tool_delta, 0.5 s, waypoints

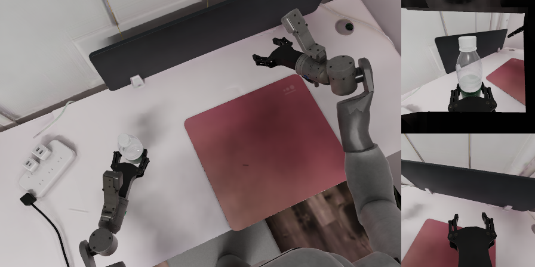R 186 817 497, -52 58 63, 76 -1 65, 72. L -191 902 220, 20 18 96, 98 0 -20, 60. Camera 1038, 0 96 29, 100 0 0

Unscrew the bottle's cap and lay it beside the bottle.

R503310434550471477500 L474636424452499509460
